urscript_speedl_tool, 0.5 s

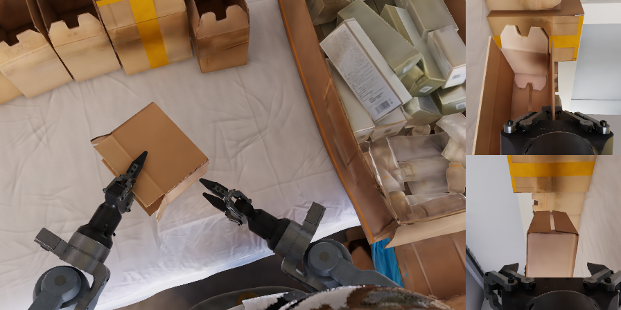R -65 906 254, -85 0 53, 0 100 -1, 103. L -176 863 305, 43 7 90, 3 -100 6, 3. Camera 1071, 0 94 33, 100 0 0

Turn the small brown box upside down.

speedl(in_tool([0.000, 0.001, 0.042, 0.00, 0.03, 0.10]), a=5) # right
rq_move(0) # right
speedl(in_tool([0.000, 0.000, 0.000, 0.00, 0.00, 0.00]), a=5) # left
rq_move(255) # left
